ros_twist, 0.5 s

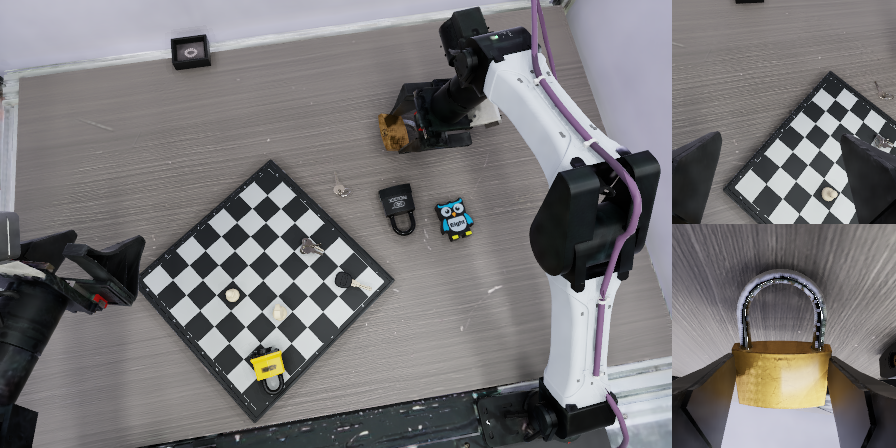R 494 -179 45, 10 27 -96, -99 -5 -12, 66. L 317 257 246, 90 -30 -32, -26 -95 17, 87. Camera 152 0 755, 26 -4 -96, -16 -99 0

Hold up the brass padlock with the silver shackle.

right_twist: {linear: {x: -0.007, y: -0.002, z: -0.007}, angular: {x: 0.00, y: 0.03, z: -0.02}}
right_gripper: {position: 0.026}
left_twist: {linear: {x: 0.000, y: 0.000, z: 0.000}, angular: {x: 0.00, y: 0.00, z: 0.00}}
left_gripper: {position: 0.087}
